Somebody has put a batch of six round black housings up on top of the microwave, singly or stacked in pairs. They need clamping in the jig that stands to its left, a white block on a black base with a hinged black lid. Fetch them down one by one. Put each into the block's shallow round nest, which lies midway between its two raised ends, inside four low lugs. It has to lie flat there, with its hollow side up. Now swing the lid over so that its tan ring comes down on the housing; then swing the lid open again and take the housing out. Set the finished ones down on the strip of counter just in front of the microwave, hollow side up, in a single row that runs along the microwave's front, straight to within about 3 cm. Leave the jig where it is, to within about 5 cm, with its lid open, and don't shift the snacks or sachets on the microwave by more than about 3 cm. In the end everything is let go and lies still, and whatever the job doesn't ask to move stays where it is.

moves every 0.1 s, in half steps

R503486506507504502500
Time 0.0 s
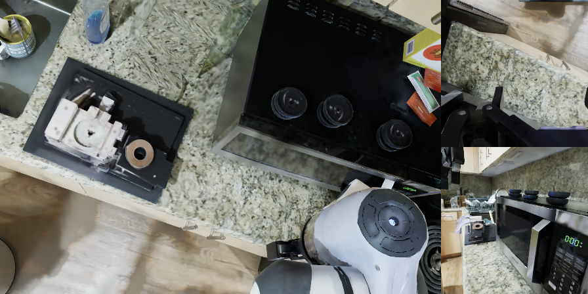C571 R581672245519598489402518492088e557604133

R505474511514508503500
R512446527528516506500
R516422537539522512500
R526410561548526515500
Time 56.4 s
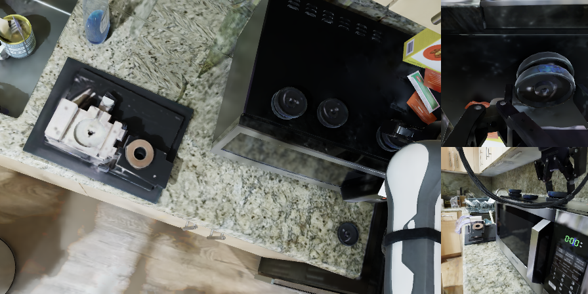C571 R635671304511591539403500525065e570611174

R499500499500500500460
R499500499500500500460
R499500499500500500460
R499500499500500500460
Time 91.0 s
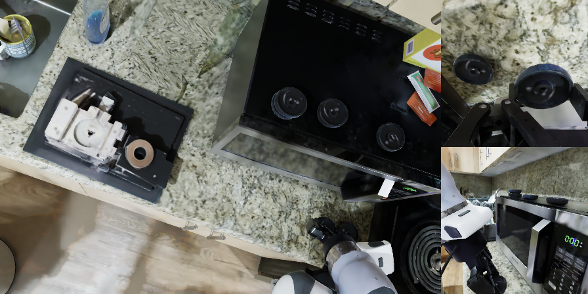C571 R625732257523589539414500552061e566606157

R555548525494502503490
R540548525493498504490
R531544523493498504490
R522536520494498503490
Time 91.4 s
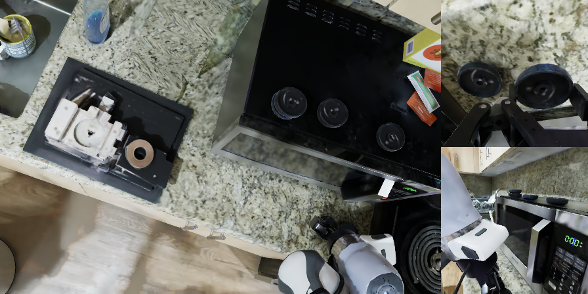C571 R629739259521592534415500552061e569608166

R517528517494498503490
R514524514
R512518513497498503490
R511514512
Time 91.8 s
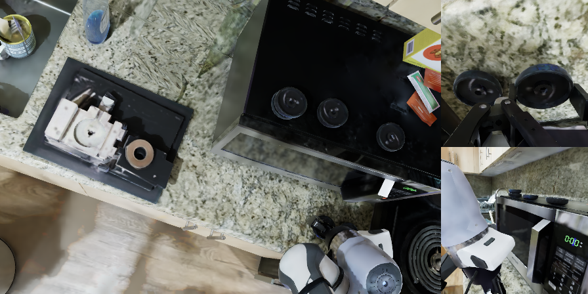C571 R630744259519593530415501552061e570610170

R510512510
R510510510500498500490
R507510510
R507508510500498500490
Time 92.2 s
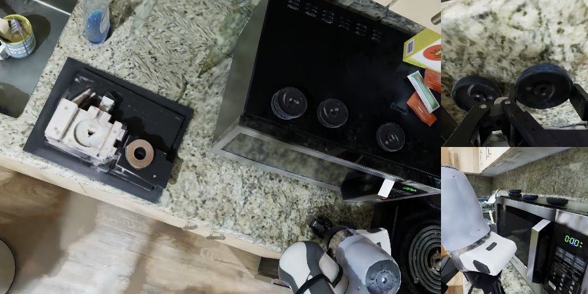C571 R630746259518594529415501552061e571611172

R507506510
R508502511
R508498511
R508496511
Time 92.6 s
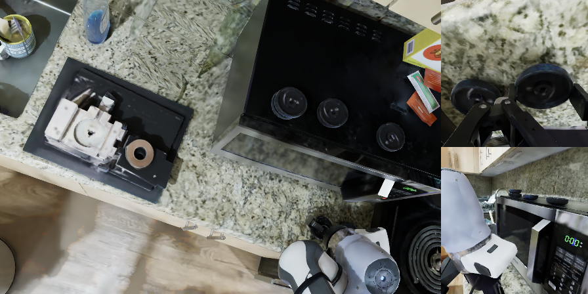C571 R630747259518594528415501552061e571611173

R508496511
R508496511
R507498510
R506498506
R504500504
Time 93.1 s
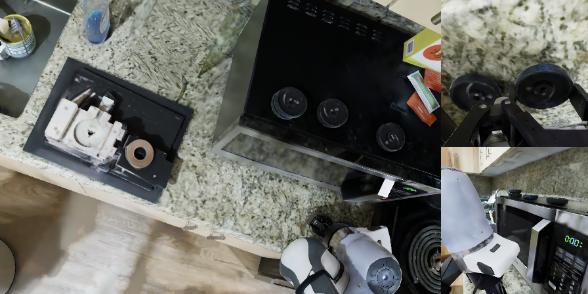C571 R631747260518594529414501551061e571611173

hold
hold
hold
hold
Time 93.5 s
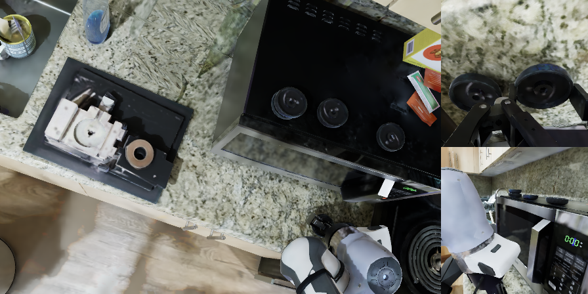C571 R631747260518594529414501551061e571611173

R500498500500500500514
R500498500500500500511
R500498500500500500511
hold
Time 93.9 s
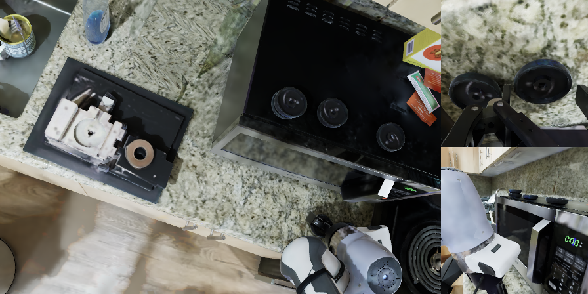C571 R631747260518594529414501551072e571611173

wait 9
R499484493
R497466489
R495436480
R488412470
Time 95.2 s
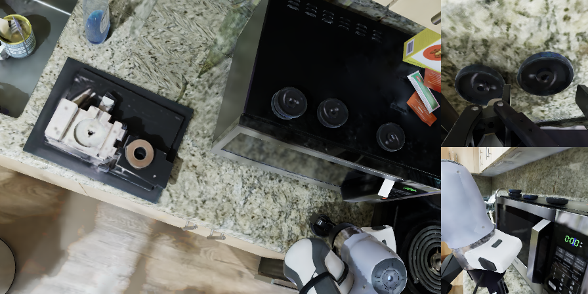C571 R633743260519594530414501551072e570610170

R480378467500498503500
R472356465498496504500
R470334471498494504500
R468322475500492503500
